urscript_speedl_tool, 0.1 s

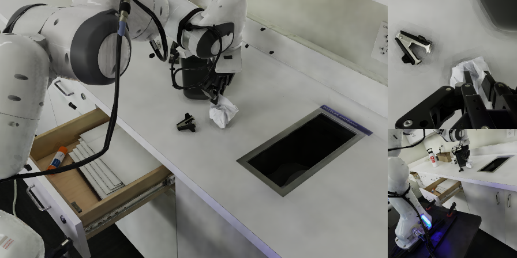R 65 770 1022, -6 99 16, 64 -8 77, 20. Camera 849, 0 66 75, 100 0 0

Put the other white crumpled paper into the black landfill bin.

speedl(in_tool([0.025, 0.006, -0.129, -0.05, 0.06, 0.15]), a=5)
rq_move(255)
